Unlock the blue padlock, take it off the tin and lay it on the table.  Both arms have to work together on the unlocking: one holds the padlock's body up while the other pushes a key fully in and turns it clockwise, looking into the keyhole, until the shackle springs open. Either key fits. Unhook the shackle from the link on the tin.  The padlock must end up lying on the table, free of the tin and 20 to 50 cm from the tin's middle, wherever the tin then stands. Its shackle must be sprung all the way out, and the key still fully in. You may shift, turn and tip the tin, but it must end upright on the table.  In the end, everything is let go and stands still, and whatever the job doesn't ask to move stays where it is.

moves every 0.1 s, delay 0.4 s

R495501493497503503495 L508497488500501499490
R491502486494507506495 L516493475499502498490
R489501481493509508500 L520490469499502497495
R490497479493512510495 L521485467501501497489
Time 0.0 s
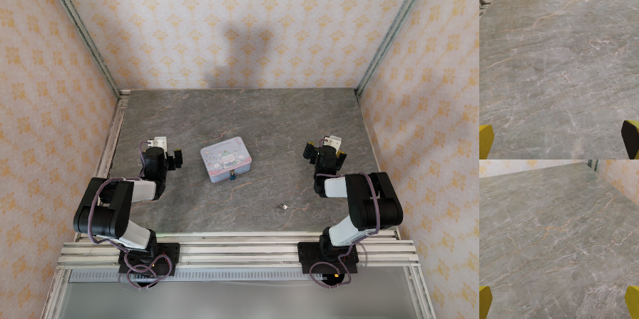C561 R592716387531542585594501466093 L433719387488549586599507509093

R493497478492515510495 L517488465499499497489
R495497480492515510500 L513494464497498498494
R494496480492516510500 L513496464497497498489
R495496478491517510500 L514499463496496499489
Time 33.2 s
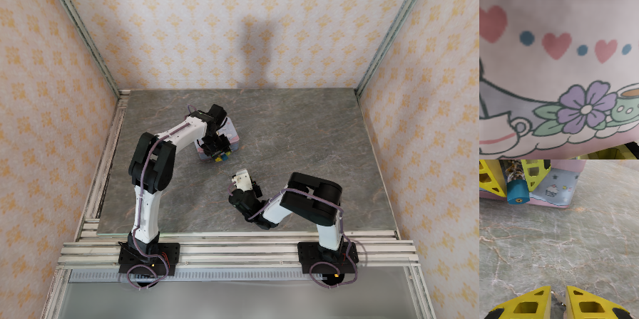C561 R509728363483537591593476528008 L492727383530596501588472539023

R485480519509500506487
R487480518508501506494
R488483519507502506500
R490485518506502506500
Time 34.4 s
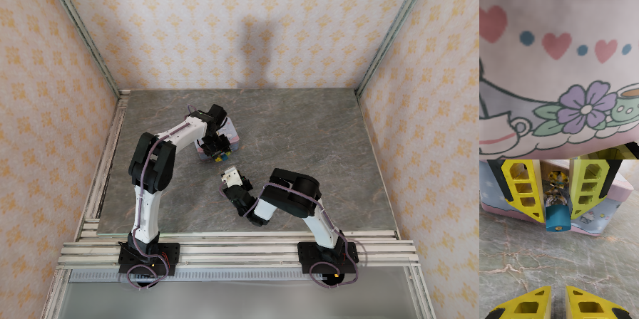C561 R500730369474530592590473534008 L492727383530596501588472539023

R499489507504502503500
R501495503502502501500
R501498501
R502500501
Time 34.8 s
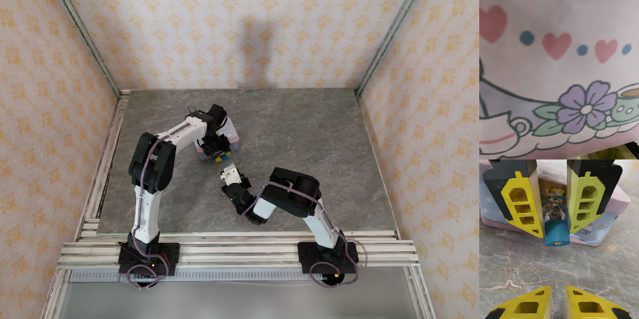C561 R498726371474526593591476533008 L492727383530596501588472539023

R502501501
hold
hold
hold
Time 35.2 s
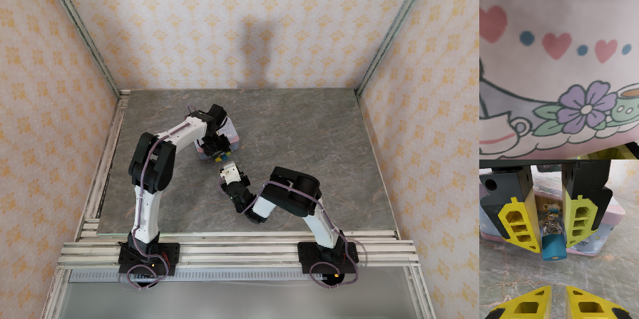C561 R498725372474524594592476531008 L492727383530596501588472539023

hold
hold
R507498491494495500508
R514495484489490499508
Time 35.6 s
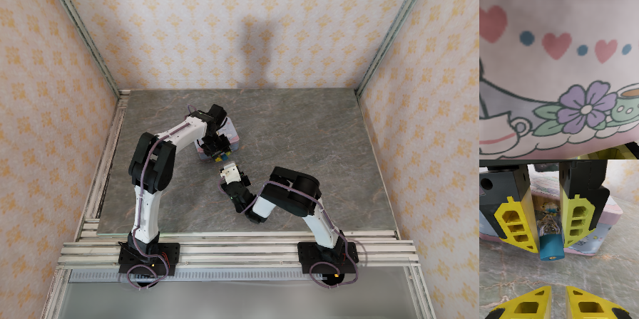C561 R499725372475524594592476531008 L492727383530596501588472539023

R522494476483485499513
R525490472480482500510
R525497470478486503513
R526510469477491503508
R524520470478494503500
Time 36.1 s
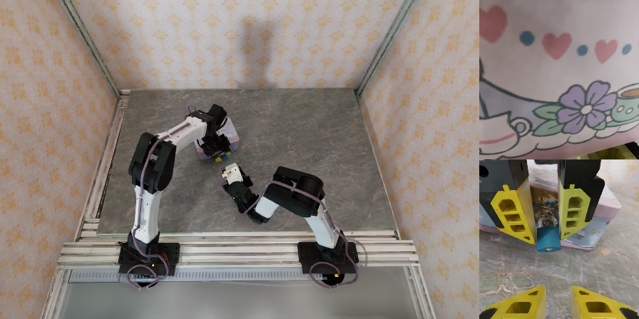C561 R503724370472530591590476536020 L492727383530596501588472539023

R523522473479497502508
R522518477482498503508
R519513479485499503500
R517511481487499503500
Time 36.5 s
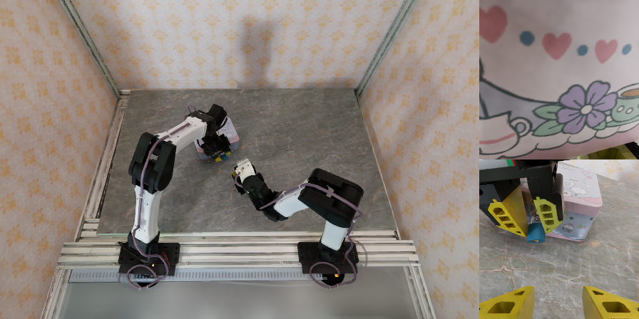C561 R510719365463540584588486546032 L492727383530596501588472539023

R514511482489499502500
R514510484490499502500
R514509484490499502500
R514508485490499503500
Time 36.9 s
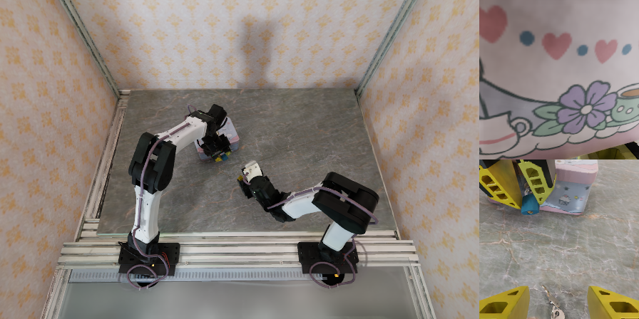C561 R515722361462548579588494546039 L492727383530596501588472539023

R512507485491499503500
R510507486492499502500
R507508487493498501500
R506507488494498501500
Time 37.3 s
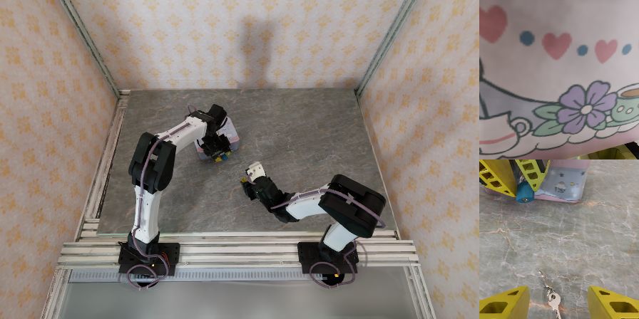C561 R518723360462552577589497546039 L492727383530596501588472539023

R506506489495498501500
R506506489495499501500
R505505491496499501500
R503503495497499501500
